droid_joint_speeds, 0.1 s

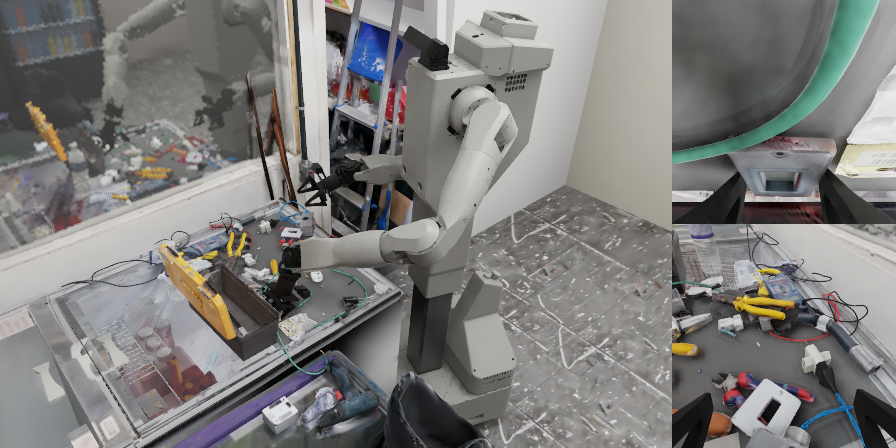R joints 30 -3 -2 126 -3 -26 1, 451 -239 148, 94 1 -34, 1 -100 0, 89. L joints 58 36 -89 -75 -60 -12 55, 693 188 7, 44 15 -89, -32 95 0, 46. Camera 976 1559 1307, -28 -78 -56, -94 34 0

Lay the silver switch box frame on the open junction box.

[0.00, 0.00, 0.00, 0.00, 0.00, 0.00, 0.00, 0.01, 0.01, 0.08, -0.03, -0.15, -0.12, 0.14, 0.03, 0.57]
